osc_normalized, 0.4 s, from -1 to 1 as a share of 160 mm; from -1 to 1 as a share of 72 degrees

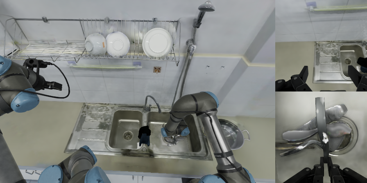R 549 -355 -153, -1 0 -100, -2 100 0, 12. L 373 436 624, 51 3 -86, 1 -100 -2, 88. Camera -104 -39 1162, 67 4 -75, 5 -100 0

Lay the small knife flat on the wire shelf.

[-0.018, 0.003, 0.373, -0.001, 0.000, -0.092, 1.00, -0.023, -0.214, -0.059, -0.044, 0.061, -0.017, -0.85]
